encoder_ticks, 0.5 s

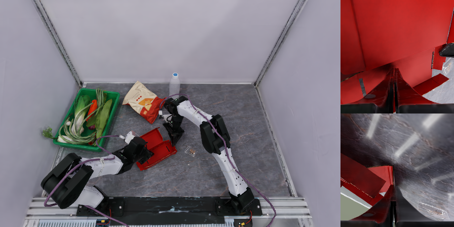R joints 34 143 121 -77 -24 2, 305 -16 22, -35 28 -89, 43 -80 -42, 1. L joints -37 82 25 10 -8 -70, 249 93 25, 62 -32 -72, 37 -69 62, 0. Camera -160 16 981, 56 -2 -83, 0 -100 2
2432,3677,3423,1177,1771,2066,1,1627,2978,2334,2166,1952,1247,0

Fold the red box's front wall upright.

2427,3677,3424,1175,1775,2065,0,1626,3015,2318,2225,1948,1238,0
